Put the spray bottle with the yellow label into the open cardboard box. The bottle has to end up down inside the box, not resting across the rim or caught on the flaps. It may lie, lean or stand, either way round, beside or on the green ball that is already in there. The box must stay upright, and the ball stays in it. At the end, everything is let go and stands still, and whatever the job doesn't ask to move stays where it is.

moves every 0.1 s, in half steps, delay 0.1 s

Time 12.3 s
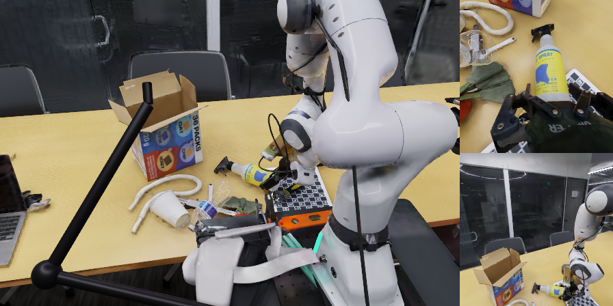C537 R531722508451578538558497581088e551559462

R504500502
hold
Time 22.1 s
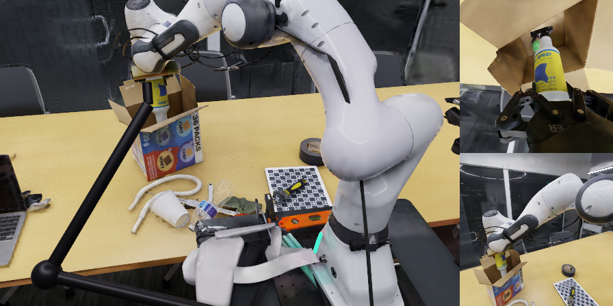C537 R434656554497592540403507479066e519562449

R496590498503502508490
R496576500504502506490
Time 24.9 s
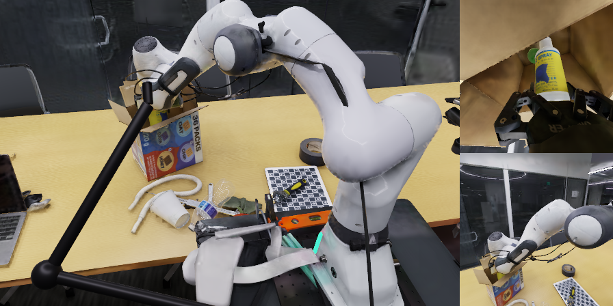C537 R434680554495591542402504479082e515576451

R503500497498500499506
hold
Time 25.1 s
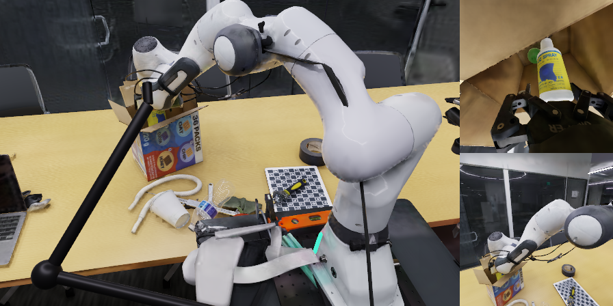C537 R434680554495591542402504479088e515576451

hold
hold
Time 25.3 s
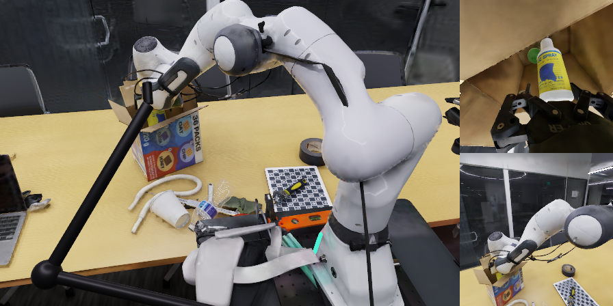C537 R434680554495591542402504480088e516576451

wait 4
R501484494
R500468489
R503434479
R505404469
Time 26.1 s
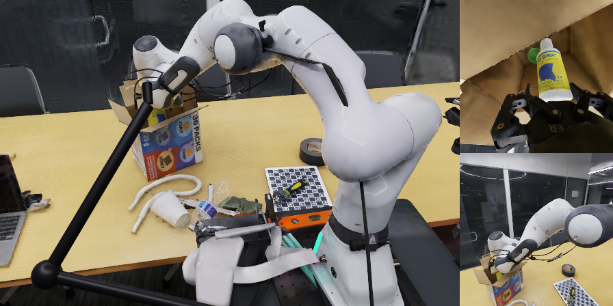C537 R433678553494591542402503479088e516573451

R509382460
R514372454
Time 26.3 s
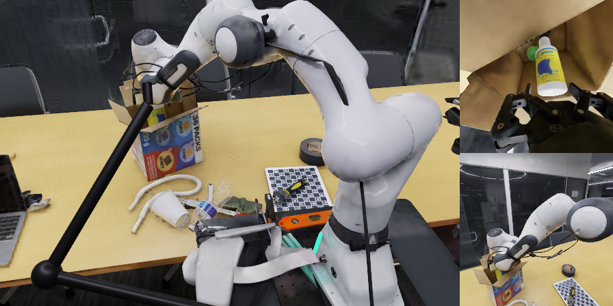C537 R433672553494590542402503479088e516570450

R519394454
R521418459
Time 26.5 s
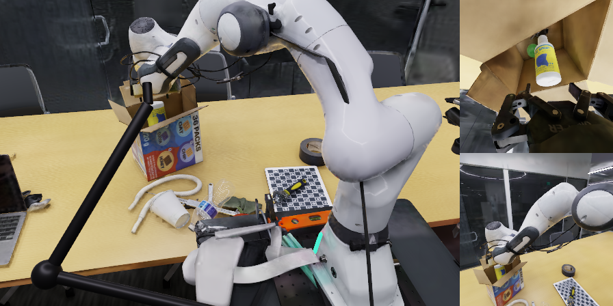C537 R433663551493590543402503479088e518563448

R519456467
R515484476
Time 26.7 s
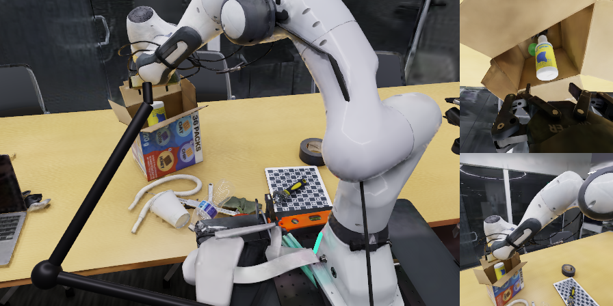C537 R433656549494590543402503478088e519557446

R509500484
R507504490
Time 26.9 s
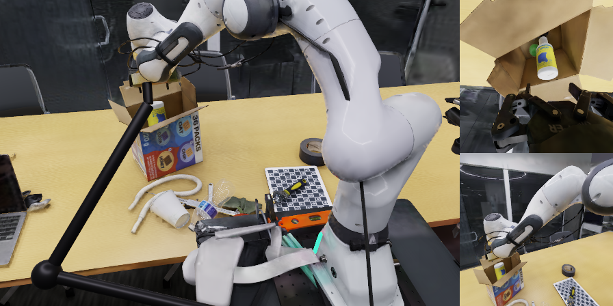C537 R434655547494590542402504478088e520555445

R502502495
R502498496
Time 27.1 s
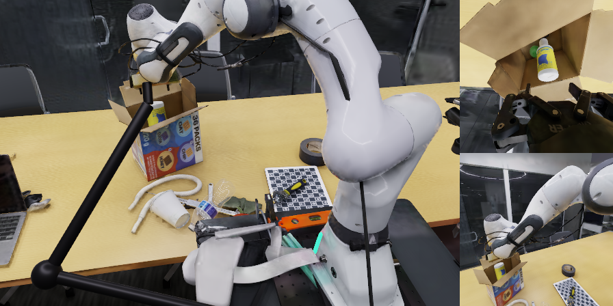C537 R435656546495591541402504479088e520554445

R501496498
R500494500
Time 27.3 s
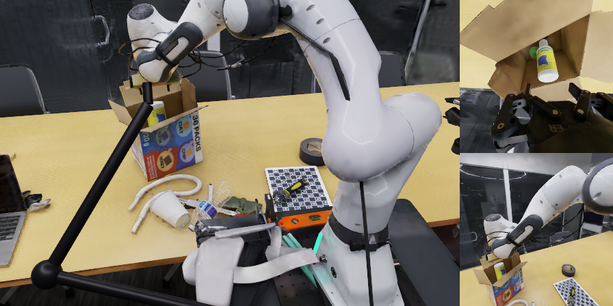C537 R435656546495591541402504479088e520554445

R499496502
hold
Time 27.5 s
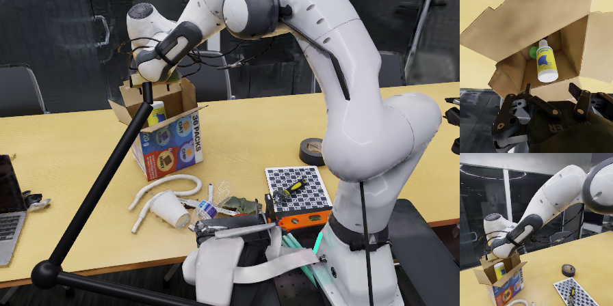C537 R435655546495591541402504480088e520554444

hold
hold
